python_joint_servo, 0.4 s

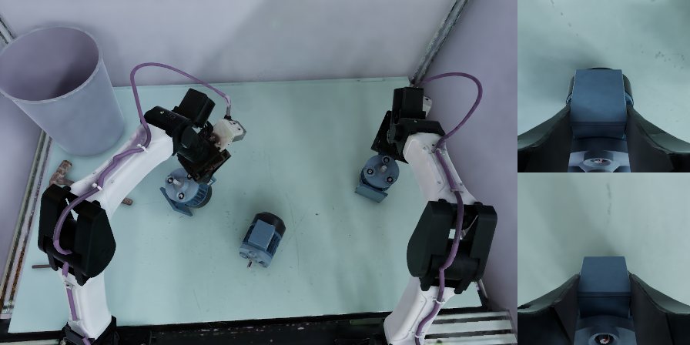R joints -3 114 93 -37 13 18, 478 -353 112, 51 -24 -82, -41 -91 2, 44. L joints -24 115 101 -57 9 26, 390 119 116, 22 -27 -94, -78 -62 0, 44. Camera -41 -21 926, 47 0 -88, 4 -100 2
right.servo_j([-0.052, 1.994, 1.631, -0.652, 0.219, 0.311])
right.gripper.move(0.044)
left.servo_j([-0.427, 2.015, 1.754, -1.001, 0.150, 0.457])
left.gripper.move(0.044)

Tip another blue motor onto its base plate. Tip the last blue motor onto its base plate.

right.servo_j([0.087, 1.566, 1.028, -0.011, 0.430, 0.294])
right.gripper.move(0.039)
left.servo_j([-0.348, 1.736, 1.406, -0.690, 0.258, 0.414])
left.gripper.move(0.039)
